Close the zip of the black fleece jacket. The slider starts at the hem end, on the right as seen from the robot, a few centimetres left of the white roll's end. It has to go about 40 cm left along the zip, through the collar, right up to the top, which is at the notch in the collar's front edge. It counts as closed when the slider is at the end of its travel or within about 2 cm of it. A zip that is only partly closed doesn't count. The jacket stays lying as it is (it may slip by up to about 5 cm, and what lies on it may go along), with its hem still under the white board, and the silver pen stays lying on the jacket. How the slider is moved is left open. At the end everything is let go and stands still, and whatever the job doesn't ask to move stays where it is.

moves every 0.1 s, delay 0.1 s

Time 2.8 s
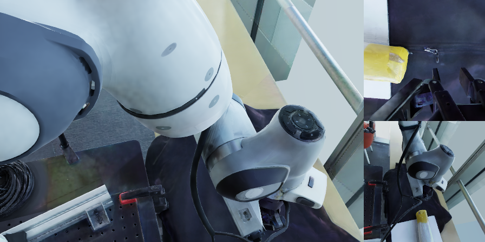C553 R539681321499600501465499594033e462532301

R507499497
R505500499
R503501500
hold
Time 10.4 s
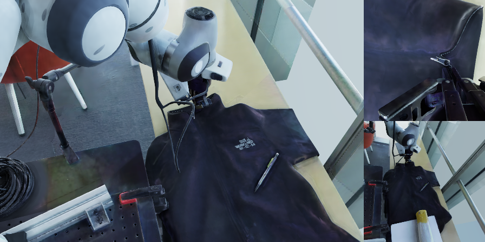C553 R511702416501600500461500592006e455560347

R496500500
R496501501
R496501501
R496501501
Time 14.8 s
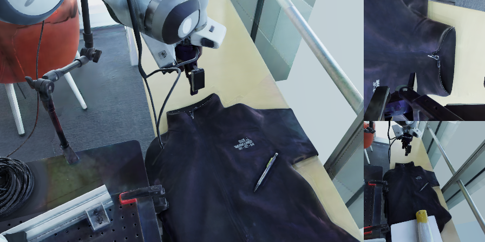C553 R503672413500600500462500592089e445537337

R503500498
R503500499
R503500499
R503500499
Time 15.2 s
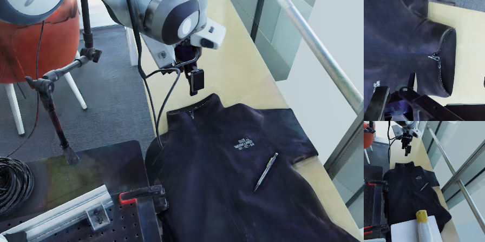C553 R503672413500600500462500593089e445537337

R503500499
R503500499
R503500499
R503500499
R503500499
R503499500
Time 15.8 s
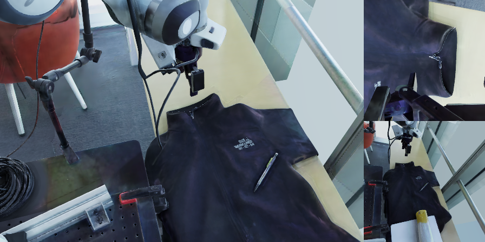C553 R503672412500600500463500593089e445537337

R502499501
hold
hold
hold
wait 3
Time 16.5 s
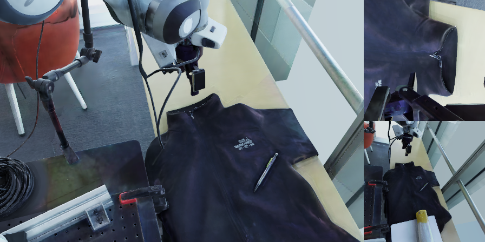C553 R504671412500600499462501593089e445536337

hold
hold
hold
hold
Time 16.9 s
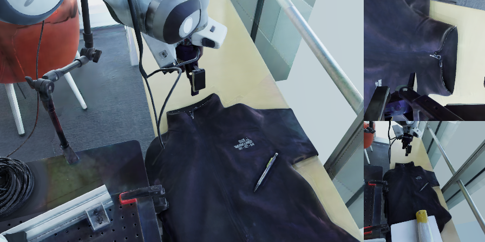C553 R504671412500600499462501593089e445536337

hold
hold
hold
hold
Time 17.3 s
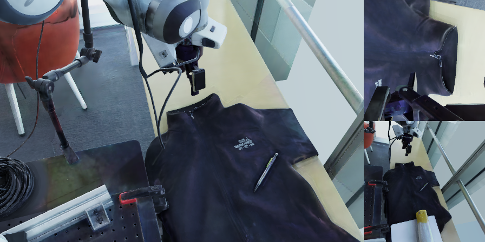C553 R504671412500600499462501593089e445536337

hold
hold
hold
hold
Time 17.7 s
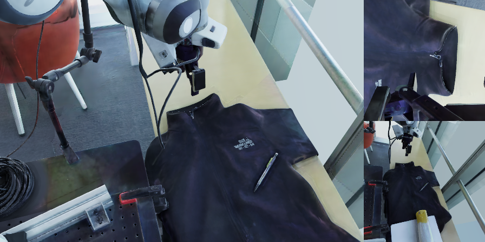C553 R504671412500600499462501593089e445536337

done
